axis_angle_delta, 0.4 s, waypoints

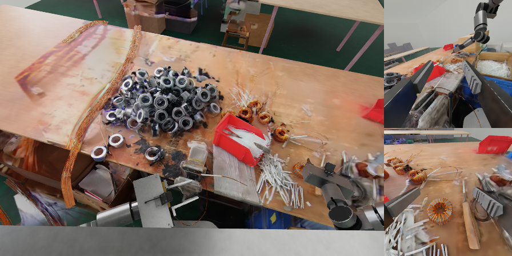R 426 -564 123, 78 -40 -48, -45 -89 0, 78. L 259 -18 270, 37 -93 -5, -91 -35 -20, 42. Base. Camera 80 -2 809, 60 -3 -80, 1 -100 4

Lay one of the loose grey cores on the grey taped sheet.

right position: 0.0 0.0 0.0; rotation: 0.52 -0.35 -0.78 0.1
left position: 0.0 0.0 0.0; gripper: 4.2
base: 0.4 -0.1 -2.2
